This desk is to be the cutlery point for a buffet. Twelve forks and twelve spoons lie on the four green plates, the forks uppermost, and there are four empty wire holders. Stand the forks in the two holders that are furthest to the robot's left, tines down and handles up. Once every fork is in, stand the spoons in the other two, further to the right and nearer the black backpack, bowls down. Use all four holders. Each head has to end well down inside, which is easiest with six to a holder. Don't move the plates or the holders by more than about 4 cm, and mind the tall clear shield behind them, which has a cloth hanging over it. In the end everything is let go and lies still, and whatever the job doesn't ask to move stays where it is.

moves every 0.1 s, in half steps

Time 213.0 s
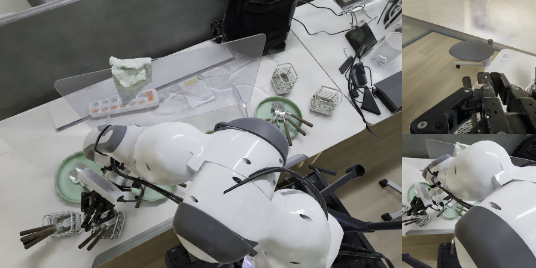C568 R411708251449534421416500554015e511594263

R502494496
R502496498
R504496500
R504496500
R504496500
R504496498
R504496498
R504496498
R504496498
R504498498
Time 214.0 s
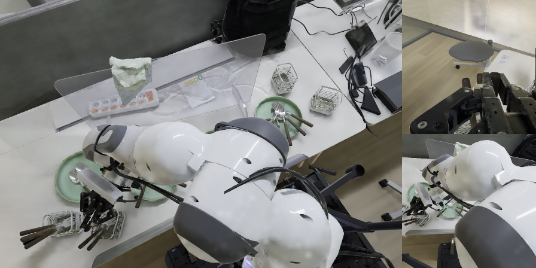C568 R410707251449534421416500554015e511594263

R504498498
R504500496
R504502496
R504502498
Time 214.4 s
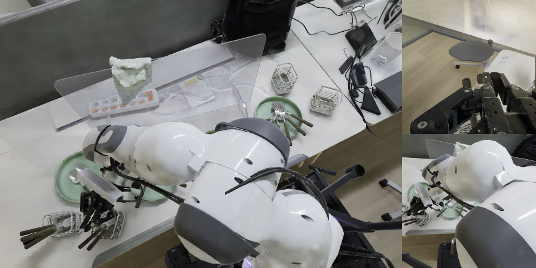C568 R411707251449534421416500554015e512593263

hold
hold
hold
hold
R500500500500500500516
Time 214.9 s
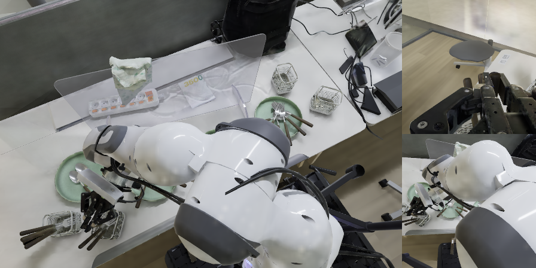C568 R411707251449535421416500554015e512593263

R500500500500500500516
R500500500500500500516
R500500500500500500507
hold
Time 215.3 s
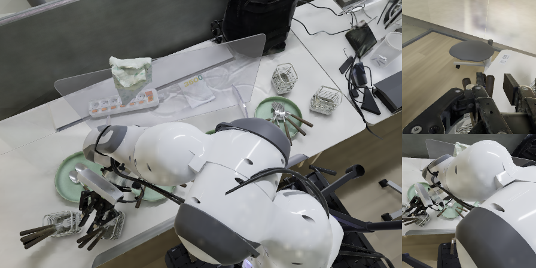C568 R411707251449535421416500554031e512593263

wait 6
R506490506
R509478515
R522460528500498498500
R535446537
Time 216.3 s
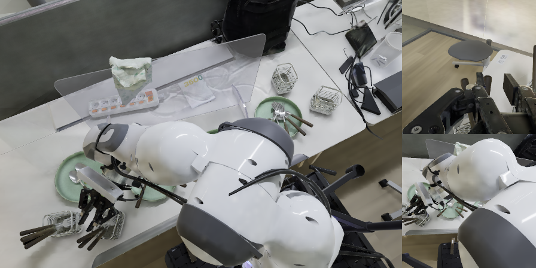C568 R411705253449535422416500555031e514592263

R561448545504494496500
R581454548506490494500
R589464545507488492500
R595478541507488492506
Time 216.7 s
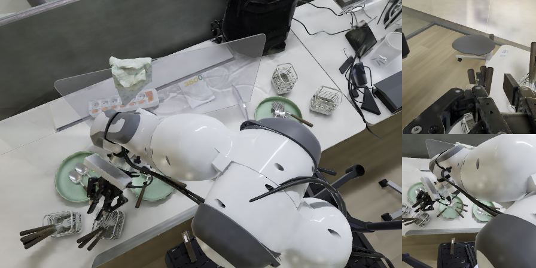C568 R420699261452540422415499552032e520588261

R597492539509486491506
R596500535509486491500
R596506535509486491500
R596506535511486493500
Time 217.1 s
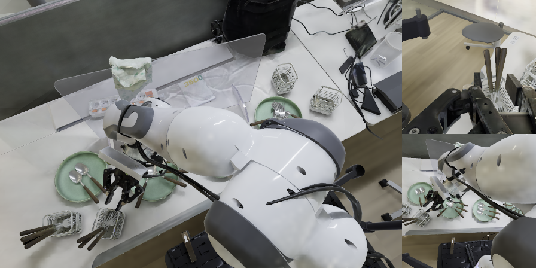C568 R432700267457546422412500548037e524585260

R596508535511484493500
R596508535510484495509
R597508537510482497509
R595508537510482497506
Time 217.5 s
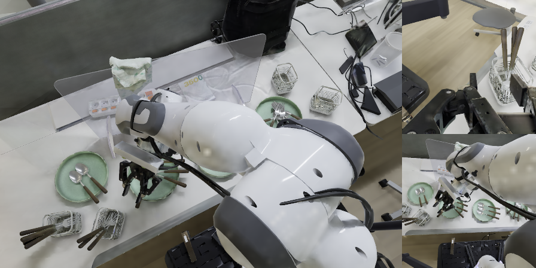C568 R446702274464554424410502543046e528584259

R597510537512482497504
R597510539512482497500
R595508537512482499500
R595508537512482499504
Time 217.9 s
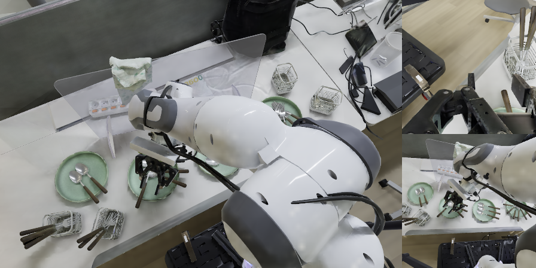C568 R459705280471561426407502538051e531583259

R595508539512482499505
R595508537512482499505
R595506539512482499505
R595508541514480499505
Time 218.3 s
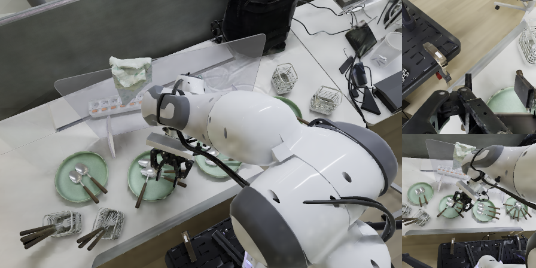C568 R472707287477566429405501532058e535582259

R593508541514480499500
R593508543514482499504
R595510543514482499500
R593512545516482499500
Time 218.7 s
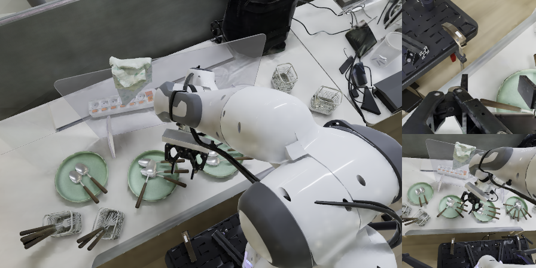C568 R485708293483572432403502526064e538581258

R595514545516482499505
R595514547516482499505
R593514545516482499500
R593514547518482499505
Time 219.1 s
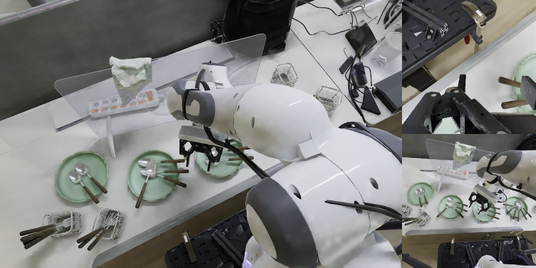C568 R496710299488576437402502520069e540580258

R595514547518482499505
R593512547518482499500
R595512547516482501500
R595512547516482501500
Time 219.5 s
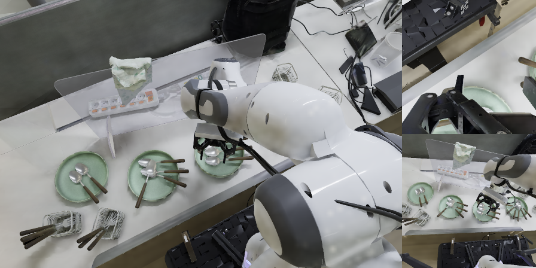C568 R510713307493582444401501514075e543579257

R593514547516482501500
R595514547518482499509
R595514547518482499509
R593512545518482499507
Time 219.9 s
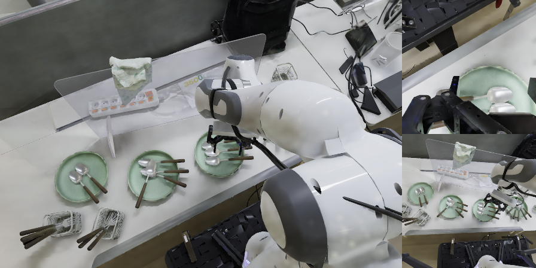C568 R523715314497587451400501509084e545579257

R595510545518484501500
R597510545518484501505
R597510545518484501505
R597510545520484500500
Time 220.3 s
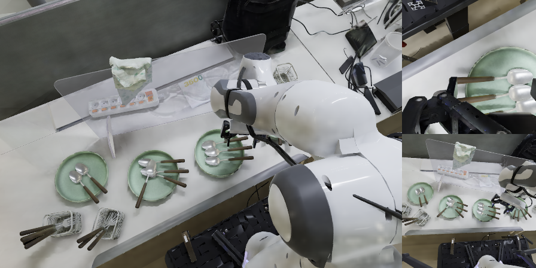C568 R536717322499591460400500504089e548579256

R597510545520484500500
R593508543520484500500
R595508543520486502500
R597508543520486502500
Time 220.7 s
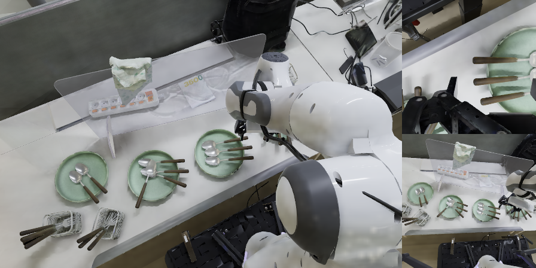C568 R547718328500595468400500501089e550578256

R597508543520486500500
R599506544520486500500
R599506544522486500500
R597508543522486500500
